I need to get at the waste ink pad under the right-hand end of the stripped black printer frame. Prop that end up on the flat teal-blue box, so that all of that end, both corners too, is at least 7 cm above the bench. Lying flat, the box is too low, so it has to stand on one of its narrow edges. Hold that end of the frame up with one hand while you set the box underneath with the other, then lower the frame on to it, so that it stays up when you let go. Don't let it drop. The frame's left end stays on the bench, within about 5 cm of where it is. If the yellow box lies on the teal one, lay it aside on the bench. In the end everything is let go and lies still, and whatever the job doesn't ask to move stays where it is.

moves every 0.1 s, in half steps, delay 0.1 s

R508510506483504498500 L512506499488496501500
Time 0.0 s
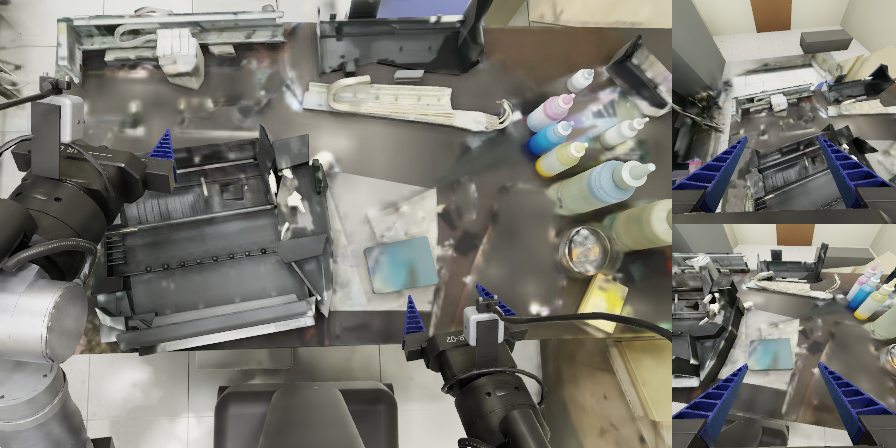C579 R554683257486560578599501517104e574618143 L447651306511558581599500487104e437647201

R513520514469508495500 L526512498478492499500
R511512526469510495500 L538508500474492498500e489484576
R512514524466510496500e517576593 L536510501473492499500e479478577
R508512523468512497500e522570604 L529512502474492502500
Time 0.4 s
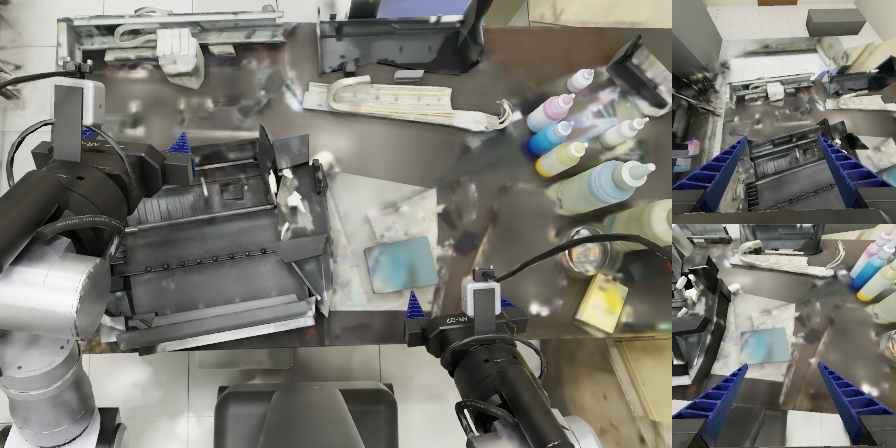C579 R557688258492577563599502510104e573628153 L452654305507571570600497494104e436645212

R505510521470514498500 L534512500472490501500
R499512515469518499500 L537512499473490499500e409434590
R496512516469520499500e505542616 L534512500474492502500
R496512516470520502500e514528614 L524518497471492507500e408394596
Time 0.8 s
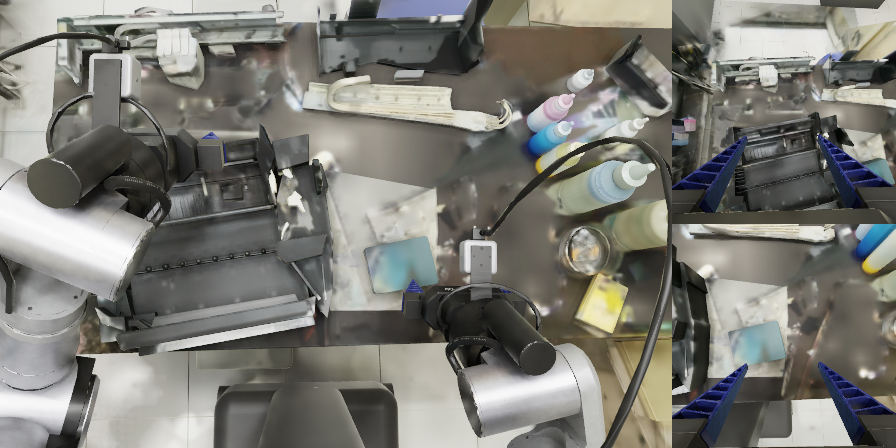C579 R558691261500590543600502497104e574641174 L460656305504583556600494502104e429636228

R495510513470518502500 L529516502472494506500
R496508512471524503500 L541518499477494501494
R490508511473526504500e600464619 L546520499481492501494
R498510508474524502500 L558524497486494501486e537472542
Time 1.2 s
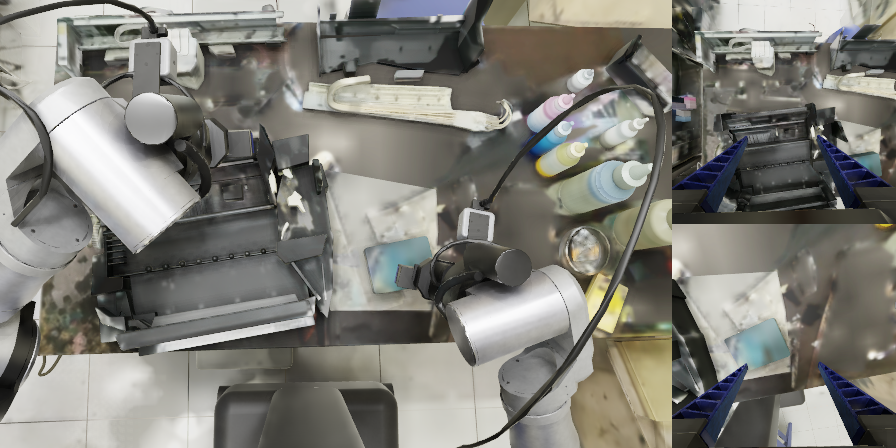C579 R556693263501598522598503479104e578643196 L467660304500592539600497508100e422621243

R501508507474522502500 L563526497488496501488e542476536
R497506505483514502500e532472555 L541516499493500501493
R499504506487516502500 L541516499493498501488
R493506501484522505500 L556524498491496500489
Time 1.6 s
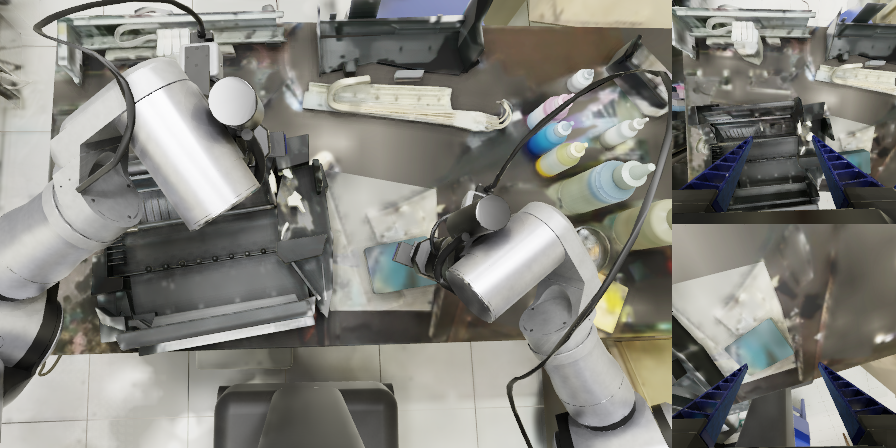C579 R555695264501600507594501465104e590636213 L477664303498595532599498511085e429617249

R494502503488518505500e509486530 L549520497493498501494e528476524
R495502504488518505500 L546518499495498502488e524468527
R494504503485524508500 L551522502494498503488
R492502502487520507500 L549520497493498501493
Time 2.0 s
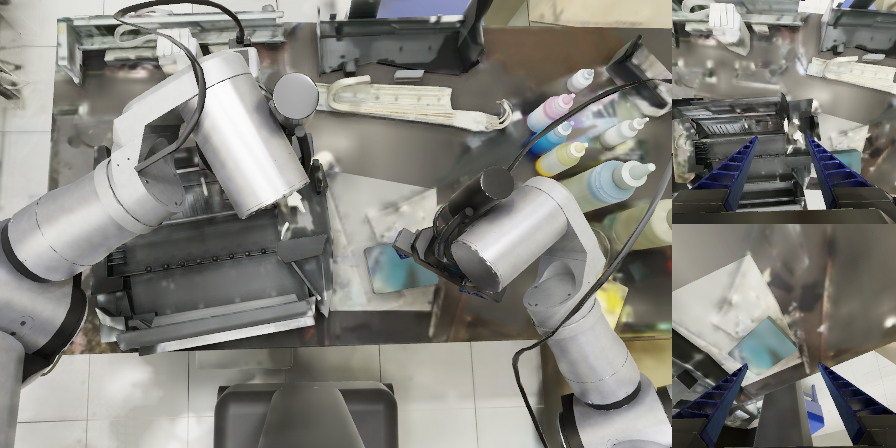C579 R553695265497600497587501451104e591634218 L488669303498596527599499513070e437614253

R492502502490522506500e517480523 L548520498494496499488
R487502502489526508500e523478521 L557524499491496500489e550472517
R498502504491520504500 L551520498493498501494e540466519
R495502502493518505500 L537516504496498503488
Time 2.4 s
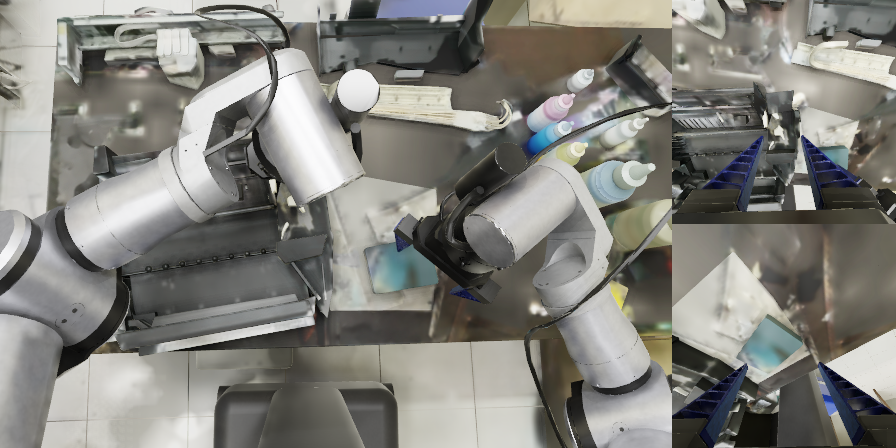C579 R551696265490599490577501437104e592632221 L500673302498598521599499515056e447611256

R492502502492520507500e515486510 L541518499496498500488
R492502502492518507500e520480513 L542516497494498499493
R501502503495514502500 L530514498e534474509
R492502502494522506500 L516506499e513472509
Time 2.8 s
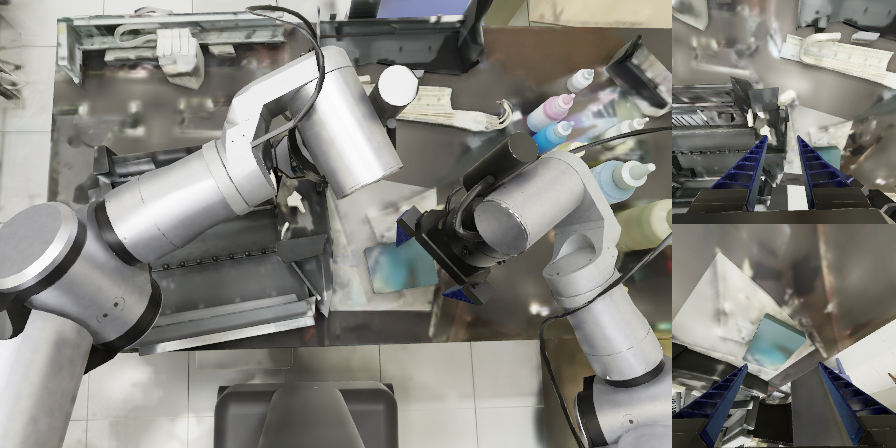C579 R550696266485598487568501427104e594630223 L508677301498598517599499516045e455608257

R485500503493532510500e516490495 L499500506
R486502501492538511500e523488492 L495500504
R492504502494536508500
R496502500495520504500 Le498482508
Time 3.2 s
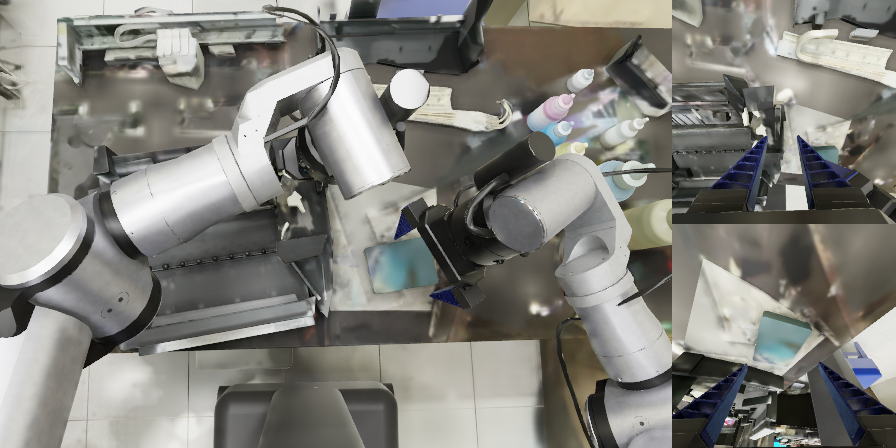C579 R547696267475596487549501413104e596629222 L509677301497598517599500516045e456605258

R493500501498518504500 Le498478508
R487500502497526505500e516494486 L496498507
R489500499498524504500e518492487
R494502499499522502500
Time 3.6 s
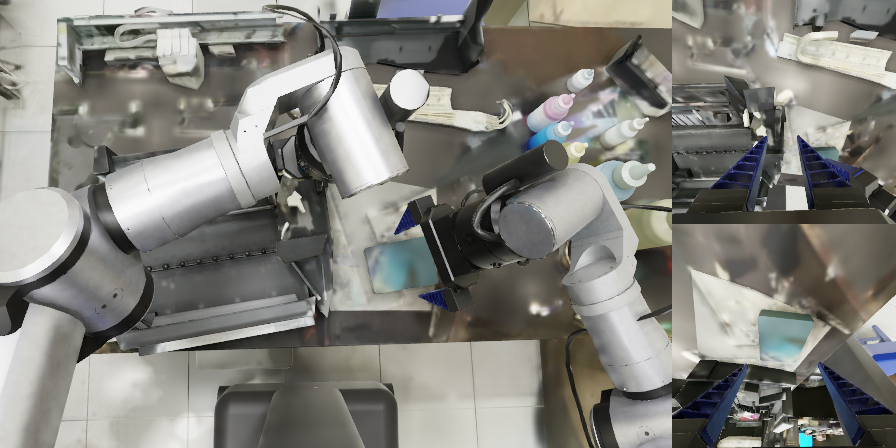C579 R545696267470595490533501406104e598629219 L509677302497598518599500516045e456604259

R489502499500526504500
R493500501500524504500
R496500500499510502500 Le499484506
Le499484506
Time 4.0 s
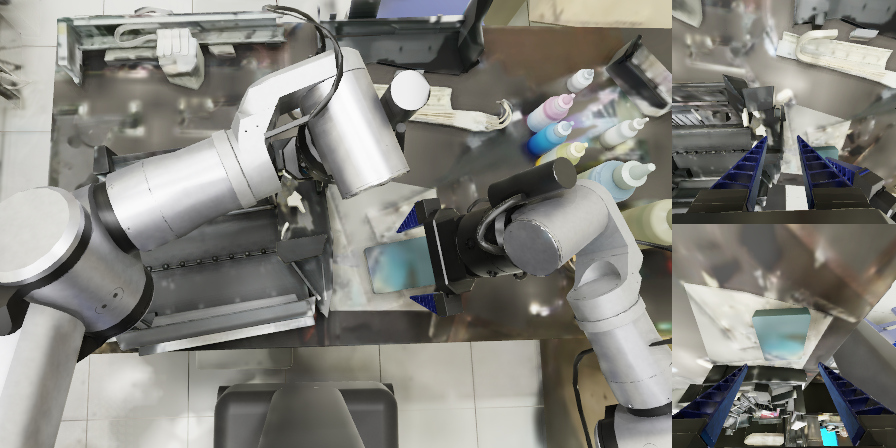C579 R543696267466594494518500402104e599630215 L510678301498599517599499517045e456603259

L496498503
hold
hold
hold
hold
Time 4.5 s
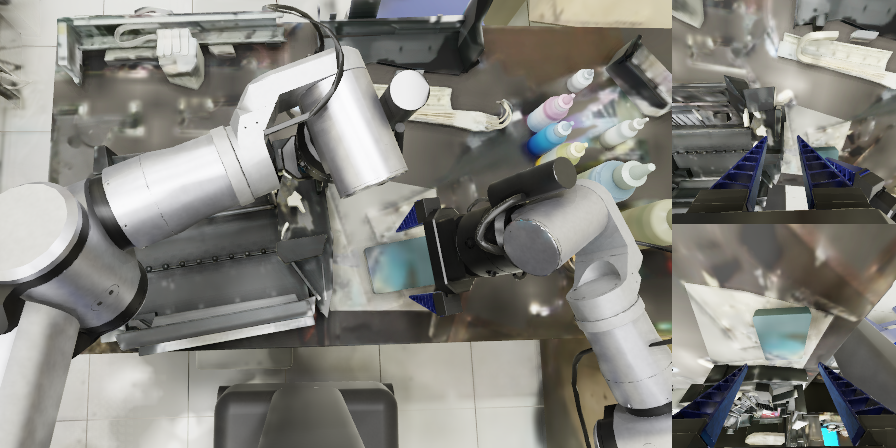C579 R543696268466594494518500402104e599630215 L509677301497598517599500517044e455602260

hold
hold
hold
R500530500 L492522502
R500556500500498500500 L483540502
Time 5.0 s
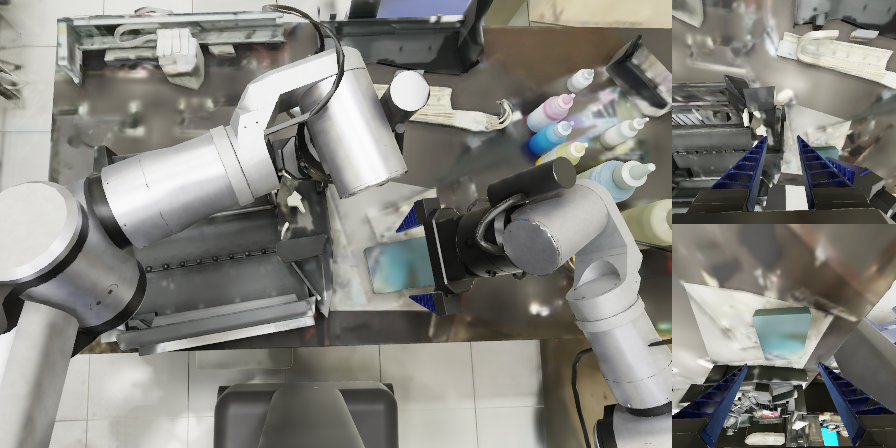C579 R543698268467594495518501402104e598630215 L509678302498598518599499516044e455602259

R500558496 L476544503
R502540496 L487542502
R502526496 L495540502
R501518498 L499538497
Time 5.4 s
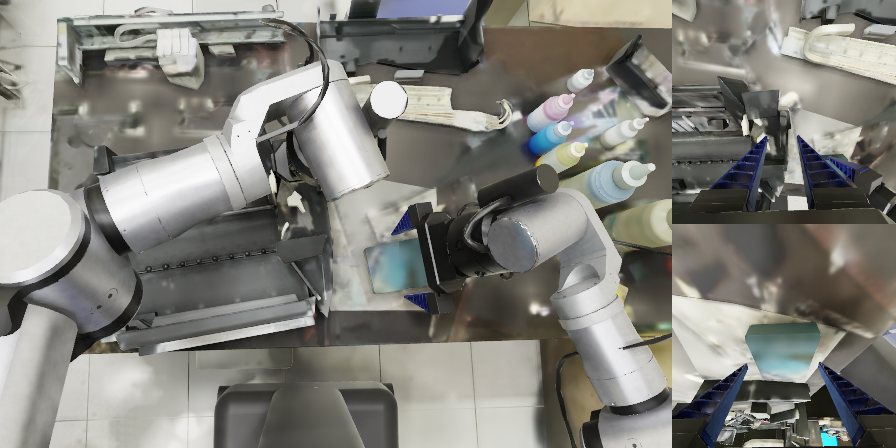C579 R543706268467594494519500402104e596632215 L507686302498598518599499517044e454605258

R499514497 L498530499
R501512498 L499524497
R501510498 L499520497
R501506498 L499512497
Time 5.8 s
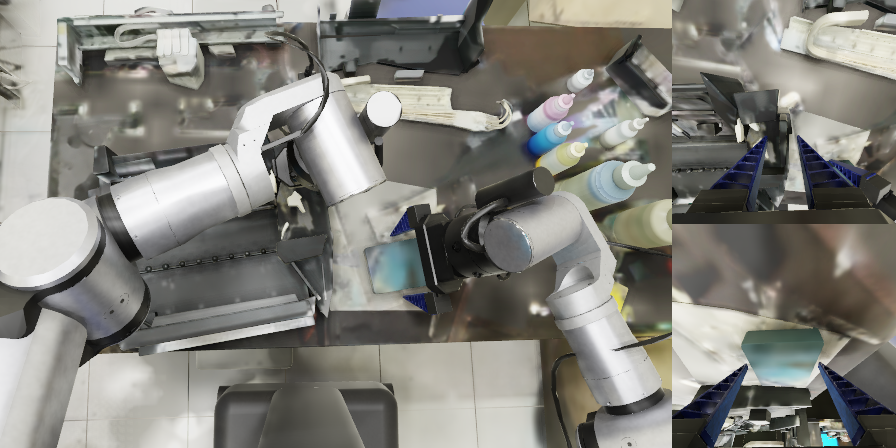C579 R543709268467594494519500402104e595633214 L507691302498598517599499517044e455607257

L498510499
L500512500e508494502
L500514500e508494502
L496510503
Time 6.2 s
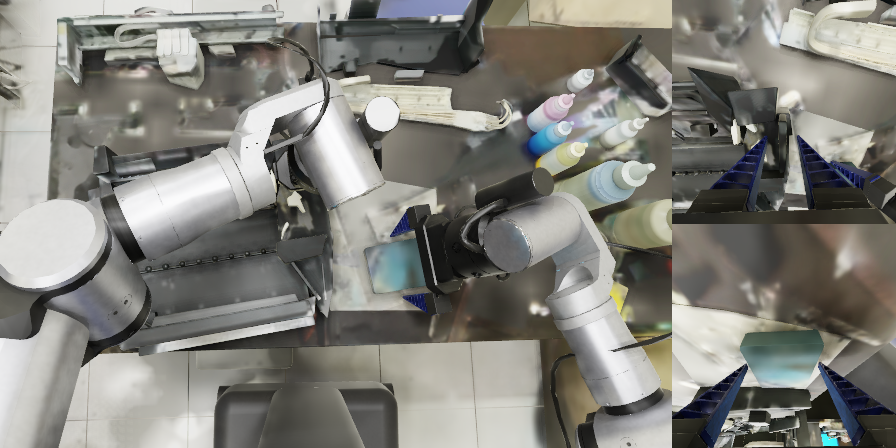C579 R543709267467594494519500402104e595633214 L507694302498598517599499517044e456607257

L498512499
R500500500500498500460 L501510498499498502460
R500500500500498500460 L501506498499498502460
R499500502500500500472 L500500500500500500470
